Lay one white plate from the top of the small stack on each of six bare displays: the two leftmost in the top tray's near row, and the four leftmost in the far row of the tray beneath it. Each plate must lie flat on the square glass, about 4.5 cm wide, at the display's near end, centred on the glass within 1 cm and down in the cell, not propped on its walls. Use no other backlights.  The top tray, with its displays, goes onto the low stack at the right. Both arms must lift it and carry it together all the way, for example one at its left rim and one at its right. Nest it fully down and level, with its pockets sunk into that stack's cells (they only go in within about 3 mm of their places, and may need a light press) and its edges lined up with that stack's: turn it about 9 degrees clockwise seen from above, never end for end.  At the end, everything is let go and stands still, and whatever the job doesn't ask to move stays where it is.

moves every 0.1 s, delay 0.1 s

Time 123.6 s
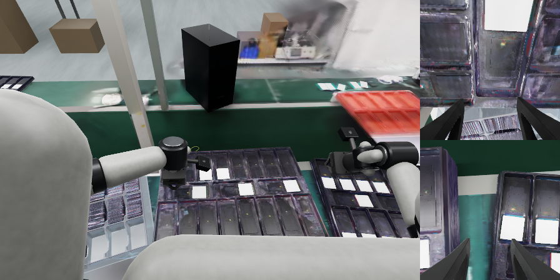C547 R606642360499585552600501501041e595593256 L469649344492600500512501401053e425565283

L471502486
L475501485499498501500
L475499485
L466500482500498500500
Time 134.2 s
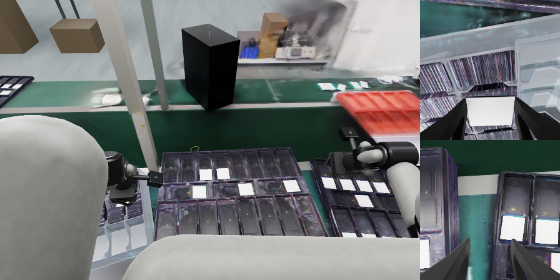C547 R606642360499585552600501501041e595593256 L438652332491600500516501401047e411555267

L525498516499501500500
L536498520500503499500
L526497514
L523497514
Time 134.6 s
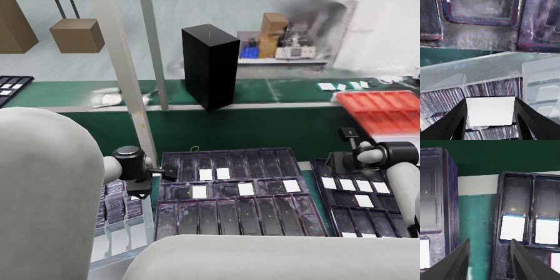C547 R606642360499585552600501501041e595593256 L448652338491600500514501401047e415560273

L523499516499501500500
L535498520500503499500
L526497514500503499500
L524497514
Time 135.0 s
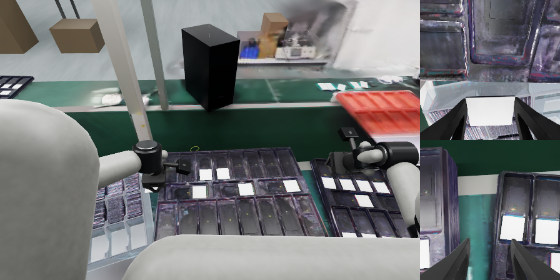C547 R606642360499585552600501501041e595593256 L458652344491600500512501401047e421565278

L524498516500502501500
L535497520500503500500
L527496514500503499500
L523496515
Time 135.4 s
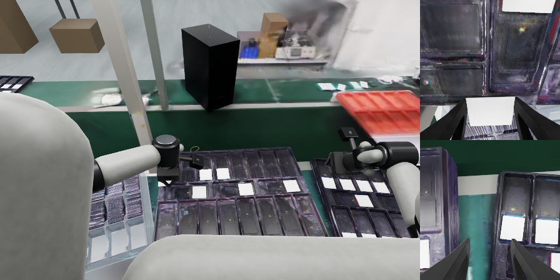C547 R606642360499585552600501501041e595593256 L468652350491600500510501401047e428568285

L522499515500502500500
L530498516
L527497513
L520499511
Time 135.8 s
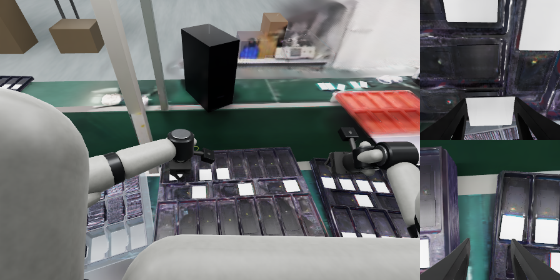C547 R606642360499585552600501501041e595593256 L478651356492600500509501400047e436570290

L515503508499502501500
L513504506
L514502505
L511500504
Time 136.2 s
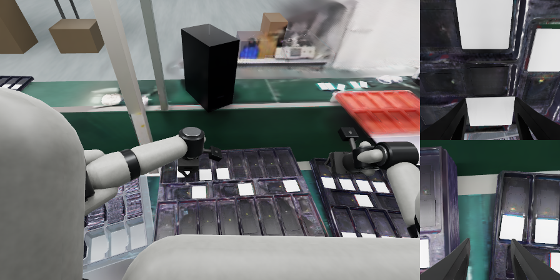C547 R606642360499585552600501501041e595593256 L482653359491600500509500400047e441572293

L507500503
L504502502
L502504501
L500506500
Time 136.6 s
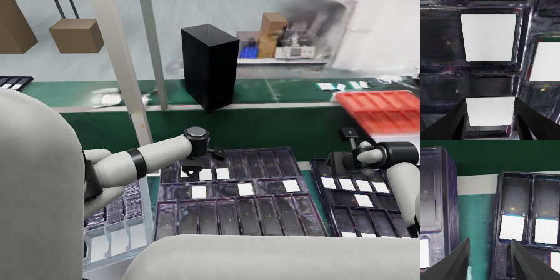C547 R606642360499585552600501501041e595593256 L484654360490600499508500400047e443572294

L501507500
L501504500
hold
L501498502
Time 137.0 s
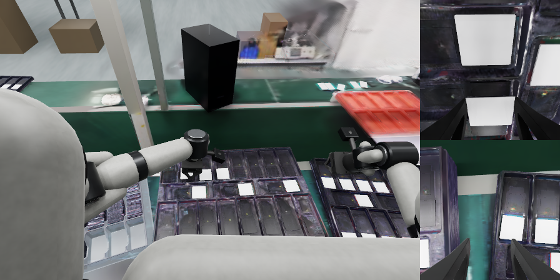C547 R606642360499585552600501501041e595593256 L484657359490599499508499400047e444573294

L500499502
L501499502
L500499502
hold
hold
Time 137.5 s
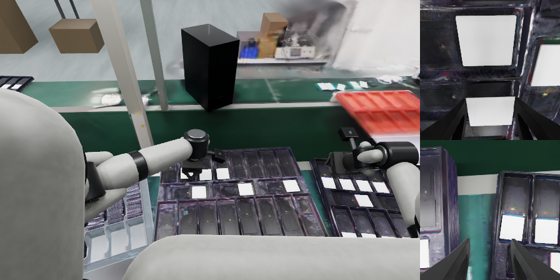C547 R606642360499585552600501501041e595593256 L484656360490600499508500400047e444573294

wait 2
L501503500
L502505500
L502505500
L501506499
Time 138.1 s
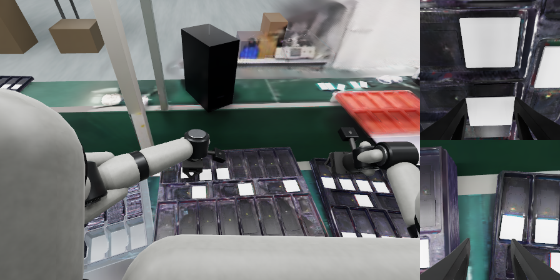C547 R606642360499585552600501501041e595593256 L484657360490600500507500400047e444574294

L500507499
L500508498
L501507498
L501506499
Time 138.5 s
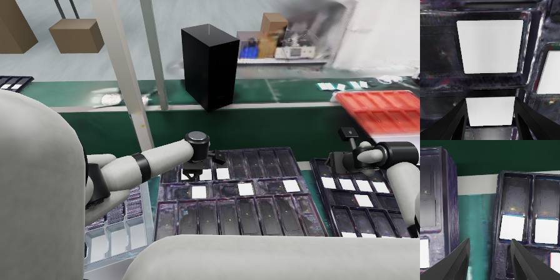C547 R606642360499585552600501501041e595593256 L484659360490600500507500400047e445575294

L500503500
hold
hold
hold
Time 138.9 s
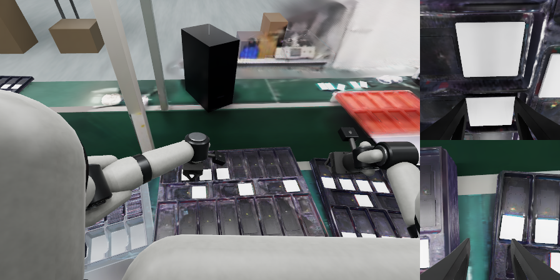C547 R606642360499585552600501501041e595593256 L484660360490600500507500400047e446575294

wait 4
L500500499500500500514
L500500499500500500505
hold
hold
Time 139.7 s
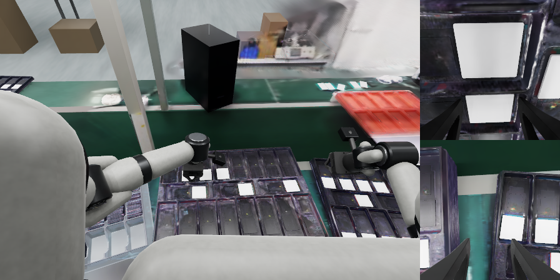C547 R606642360499585552600501501041e595593256 L484661360490600499507500400052e446575294

hold
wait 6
L500489500
L500479500
L486470492
